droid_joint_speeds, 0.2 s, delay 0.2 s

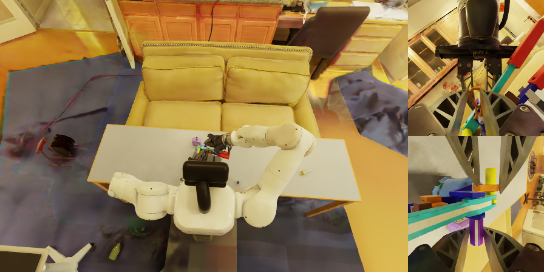R joints 38 -63 -71 -111 4 -17 -14, 416 7 376, 18 69 -70, 18 68 71, 15. L joints 61 -40 17 -116 6 15 75, 346 13 398, 89 -43 16, -19 -66 -73, 15. Camera -164 -8 1500, 49 3 -87, 6 -100 0

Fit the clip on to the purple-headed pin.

[0.00, 0.00, 0.00, 0.00, 0.00, 0.00, 0.00, 1.00, 0.14, 0.04, -0.15, 0.05, 0.08, -0.07, -0.07, 1.00]
